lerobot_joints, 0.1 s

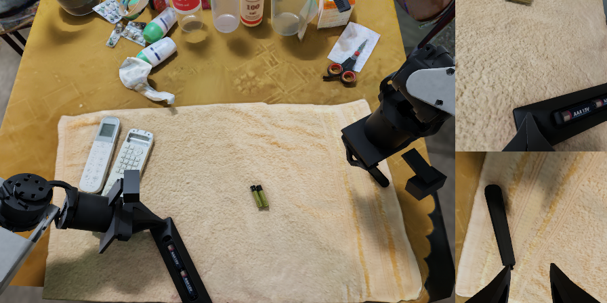R joints -77 -44 109 94 59 54 36, 535 -156 71, -2 3 -100, -52 85 4, 36. L joints -5 42 -19 -97 10 24 68, 410 192 27, -3 -78 -63, -92 -23 32, 0. Camera 338 41 584, 35 6 -93, 5 -100 -5
{"right_j1.pos": -76.6, "right_j2.pos": -44.1, "right_j3.pos": 109.3, "right_j4.pos": 94.2, "right_j5.pos": 58.6, "right_j6.pos": 54.2, "right_j7.pos": 36.4, "right_grip.pos": 40, "left_j1.pos": -4.5, "left_j2.pos": 42.1, "left_j3.pos": -18.8, "left_j4.pos": -96.9, "left_j5.pos": 9.7, "left_j6.pos": 23.9, "left_j7.pos": 68.0, "left_grip.pos": 0}

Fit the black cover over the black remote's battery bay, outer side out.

{"right_j1.pos": -78.4, "right_j2.pos": -44.3, "right_j3.pos": 111.6, "right_j4.pos": 90.9, "right_j5.pos": 62.3, "right_j6.pos": 54.1, "right_j7.pos": 32.6, "right_grip.pos": 41, "left_j1.pos": -4.7, "left_j2.pos": 42.1, "left_j3.pos": -19.3, "left_j4.pos": -96.5, "left_j5.pos": 8.8, "left_j6.pos": 24.6, "left_j7.pos": 67.2, "left_grip.pos": 0}
